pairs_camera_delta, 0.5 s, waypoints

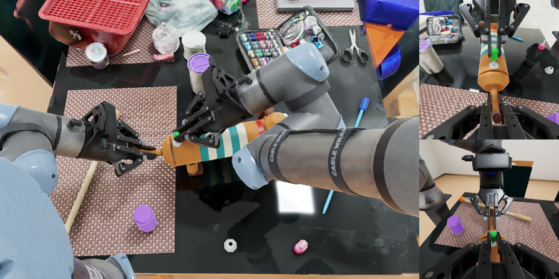R -63 -10 818, -79 42 45, -18 -86 48, 14. L -134 31 864, 75 19 64, 18 86 -47, 15. Camera 854, -2 -48 -88

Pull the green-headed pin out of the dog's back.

R: position x=+76 y=-15 z=-64 rotation rx=+3.2 ry=+10.3 rz=-9.3 grip=-14 | L: position x=-25 y=+3 z=-2 grip=-15
